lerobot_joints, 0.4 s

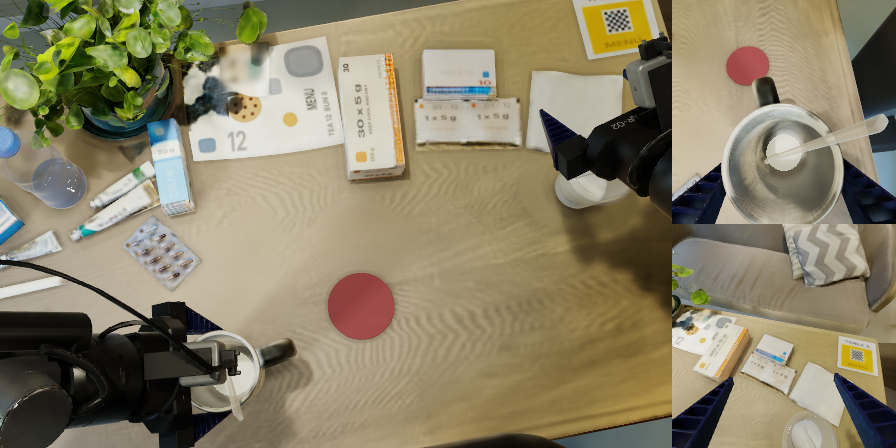R joints 2 -48 -13 -127 -52 59 -86, 440 -319 259, 79 23 -57, 27 -96 0, 103. L joints -10 62 -25 -125 80 65 146, 227 133 133, -5 -60 -80, -100 8 0, 91. Camera 181 6 1040, 21 -4 -98, -18 -98 0
{"right_j1.pos": 1.5, "right_j2.pos": -48.4, "right_j3.pos": -13.3, "right_j4.pos": -126.7, "right_j5.pos": -51.9, "right_j6.pos": 59.3, "right_j7.pos": -86.2, "right_grip.pos": 100, "left_j1.pos": -9.7, "left_j2.pos": 61.8, "left_j3.pos": -25.2, "left_j4.pos": -124.5, "left_j5.pos": 80.3, "left_j6.pos": 64.9, "left_j7.pos": 145.6, "left_grip.pos": 88}

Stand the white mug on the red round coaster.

{"right_j1.pos": 1.5, "right_j2.pos": -48.4, "right_j3.pos": -13.3, "right_j4.pos": -126.7, "right_j5.pos": -51.9, "right_j6.pos": 59.3, "right_j7.pos": -86.2, "right_grip.pos": 100, "left_j1.pos": -23.4, "left_j2.pos": 48.2, "left_j3.pos": -34.7, "left_j4.pos": -120.4, "left_j5.pos": 69.8, "left_j6.pos": 69.9, "left_j7.pos": 133.4, "left_grip.pos": 48}
